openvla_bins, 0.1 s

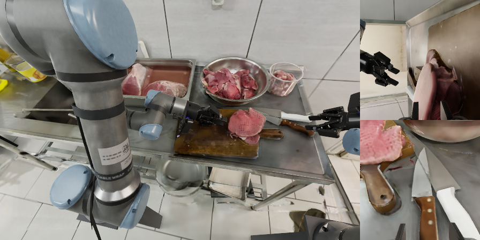R 524 12 663, -53 7 84, 59 -69 43, 52. L 177 6 688, 95 30 9, -24 52 82, 28. Camera 919, -10 -58 -81

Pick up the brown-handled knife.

128 128 128 128 128 128 151 121 123 123 137 130 134 80
